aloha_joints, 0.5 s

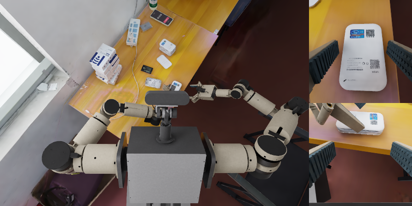R joints 11 47 18 -95 85 41 -27, 421 -183 44, 29 68 -67, 92 -39 0, 75. L joints -37 120 25 -61 -44 57 -90, 455 -97 26, 63 -33 -71, -45 -89 2, 69. Camera -20 50 1215, 30 -1 -95, 0 -100 1
[-0.642, 2.089, 0.444, -1.063, -0.763, 0.990, -1.574, 0.91, 0.201, 0.827, 0.316, -1.664, 1.481, 0.721, -0.477, 0.99]

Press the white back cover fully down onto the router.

[-0.672, 2.078, 0.413, -1.113, -0.761, 1.025, -1.583, 0.34, 0.201, 0.827, 0.316, -1.664, 1.481, 0.721, -0.477, 1.00]
